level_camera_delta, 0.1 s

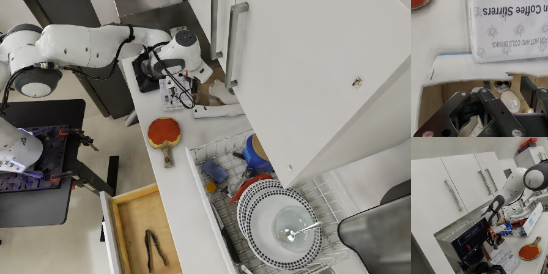R -57 958 731, 3 99 15, -11 -15 98, 43. Camera 1071, -1 89 45, 100 1 0

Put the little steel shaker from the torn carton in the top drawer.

R510525506500500504501
